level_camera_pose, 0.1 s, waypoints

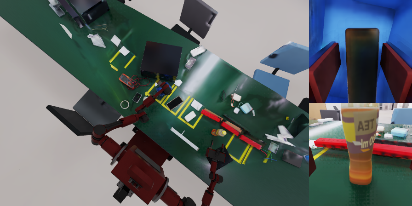R 585 1339 -120, 31 14 94, 95 1 -31, 92. L 115 1435 428, 15 98 14, 70 0 -72, 40. Camera 1472, 0 98 19, 100 0 0
R646835220531514594595501469092 L529859357515598514570500428040

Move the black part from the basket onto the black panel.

R646835220531514594595500469091 L529859357515598514570500429000
